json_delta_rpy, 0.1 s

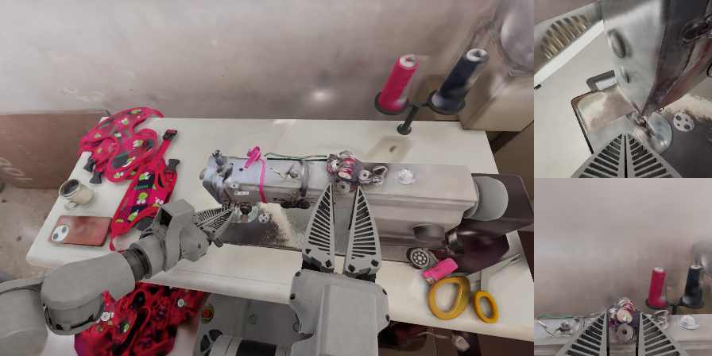R 499 -156 261, 98 -7 -19, -7 -100 1, 30. L 541 90 21, 65 -37 -67, -49 -87 0, 0. Camera 355 -113 594, 44 18 -88, 13 -98 -14

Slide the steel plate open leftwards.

{"right": {"grip": 0.26}, "left": {"position": {"x": -0.5, "y": 0.3, "z": -0.7}}}
